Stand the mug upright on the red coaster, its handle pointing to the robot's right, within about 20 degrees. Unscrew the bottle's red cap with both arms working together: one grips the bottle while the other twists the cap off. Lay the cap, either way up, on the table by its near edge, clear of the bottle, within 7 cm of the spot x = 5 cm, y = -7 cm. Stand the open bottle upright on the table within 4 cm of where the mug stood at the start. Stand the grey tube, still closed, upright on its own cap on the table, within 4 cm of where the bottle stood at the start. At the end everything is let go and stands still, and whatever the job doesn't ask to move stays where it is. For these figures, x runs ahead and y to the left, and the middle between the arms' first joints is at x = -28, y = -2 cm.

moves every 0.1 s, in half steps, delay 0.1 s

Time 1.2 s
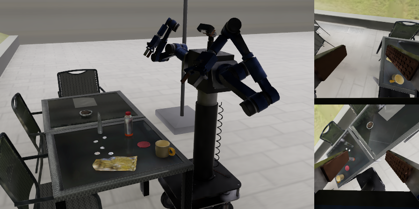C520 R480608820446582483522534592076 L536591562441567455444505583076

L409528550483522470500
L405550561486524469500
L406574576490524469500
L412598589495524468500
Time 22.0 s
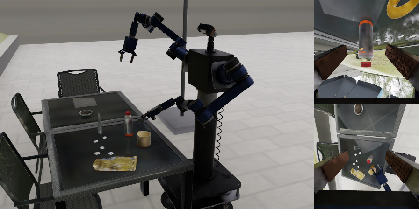C520 R446611758475597498585522547076 L472698712420555522473499404074

R492654382501520481500
R505658393500520483500
R518658406500518483500
R529650421499516485500
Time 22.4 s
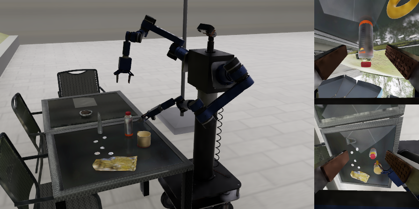C520 R444643733488599500594511532076 L472698712420555522473499404074

R537636435499514487500
R539616446500512487500
R536594460500510489500
R527568472501506492500
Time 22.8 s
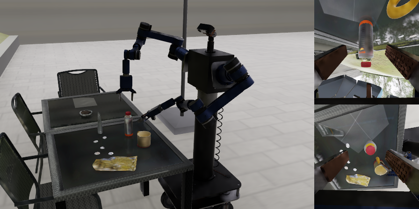C520 R451670720498600500598502521076 L472698712420555522473499404074

R518538485
R509514493
hold
hold
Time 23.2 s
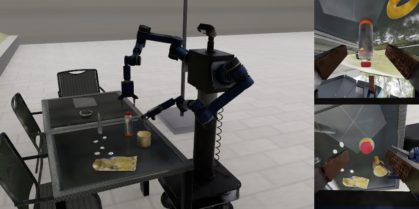C520 R453677717500600500598500519076 L472698712420555522473499404074

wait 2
R499506502498500499492 L490506503
R499512504498500499492 L480514508
R499514504500502500494 L478516507
R499514502 L478514507
R499514504 L478514507
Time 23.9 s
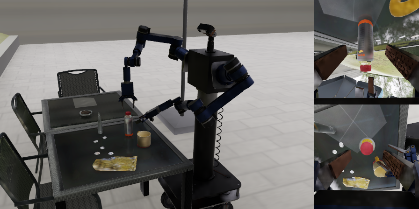C520 R453680717500600500598500518068 L468701713420556522473499404074

R499514504 L480514508
R499514504 L480516508
R499508502 L488508504
R502504501500500500489 L488508504
